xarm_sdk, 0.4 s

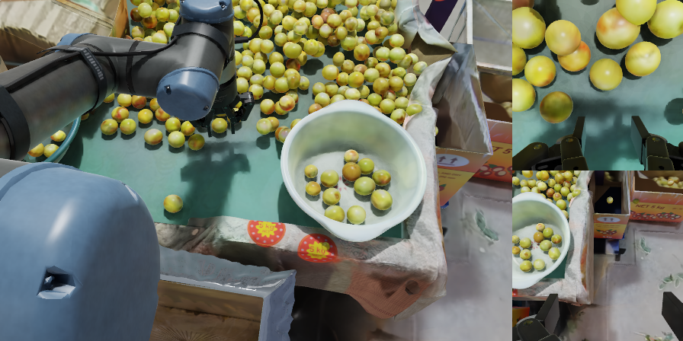R 372 -365 410, 46 0 -89, -1 -100 0, 88. L 638 120 61, 0 0 -100, 25 -97 0, 42. Camera 154 15 757, 49 3 -87, 8 -100 1
right.set_servo_cartesian([372.3, -364.9, 410.1, -180.0, -27.4, -0.6])
right.set_gripper_position(850)
left.set_servo_cartesian([638.1, 119.9, 61.1, 179.9, -0.1, 14.5])
left.set_gripper_position(410)

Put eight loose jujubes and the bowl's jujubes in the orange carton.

left.set_servo_cartesian([667.1, 128.7, 16.5, 179.9, -0.1, 9.0])
